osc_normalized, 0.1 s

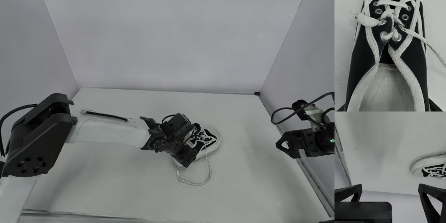R 223 -364 212, 56 10 -82, -18 98 -1, 93. L 300 -65 52, 38 -45 -81, -74 -67 2, 77. Camera -89 3 594, 75 1 -66, 2 -100 1

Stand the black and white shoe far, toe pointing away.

[0.000, 0.000, 0.000, 0.000, 0.000, 0.000, -1.00, 0.048, 0.029, 0.014, -0.008, -0.004, 0.071, 0.22]
